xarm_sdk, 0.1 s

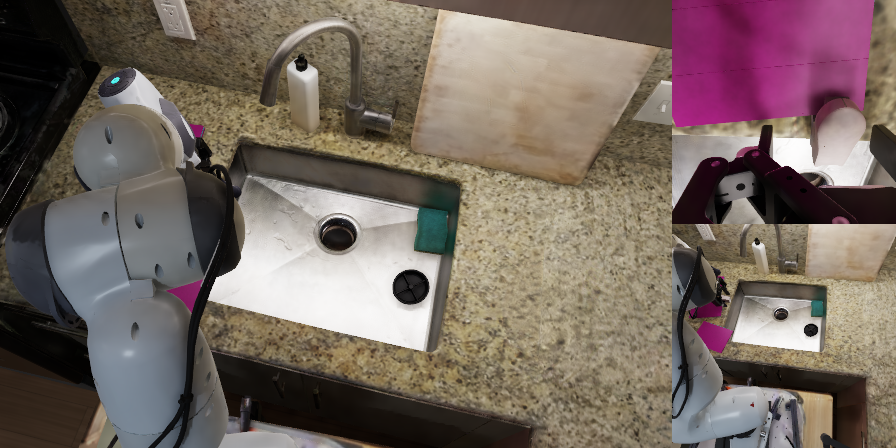R 559 181 16, 1 -21 -98, 100 -4 2, 71. Camera -3 -165 1023, 46 5 -89, 12 -99 0
arm.set_servo_cartesian([558.7, 180.8, 16.2, 178.6, 12.1, 87.2])
arm.set_gripper_position(757)

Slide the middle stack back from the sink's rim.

arm.set_servo_cartesian([557.6, 186.5, 11.2, 177.2, 12.9, 87.3])
arm.set_gripper_position(755)
